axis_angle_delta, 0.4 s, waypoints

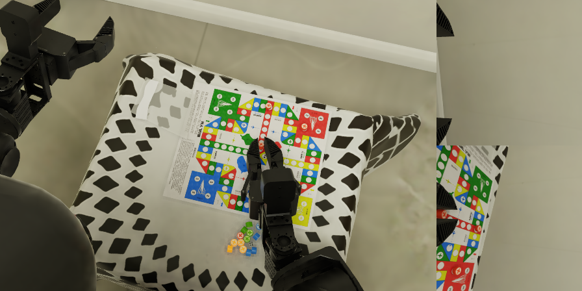R 465 -119 28, 87 32 -36, 35 -94 0, 11. L 578 218 184, 95 -14 -27, -15 -99 0, 94. Camera 95 -131 967, 35 9 -93, 25 -97 0

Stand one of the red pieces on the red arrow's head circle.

right position: 0.1 0.1 -0.5; rotation: -0.48 -0.68 0.56 0.3; gripper: 0.8
